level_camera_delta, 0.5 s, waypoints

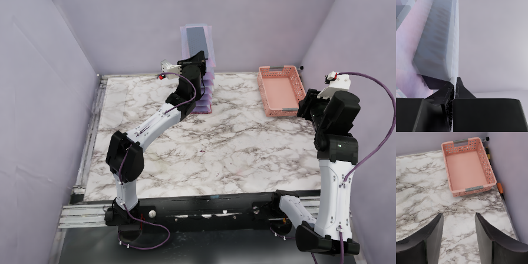R 384 588 448, 14 30 94, 99 0 -15, 43. L 12 575 658, -7 -6 100, 1 -100 -6, 2. Camera 959, 1 87 49, 100 -1 0

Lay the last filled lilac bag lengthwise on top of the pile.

R500500500500500500499 L500528505495500500498
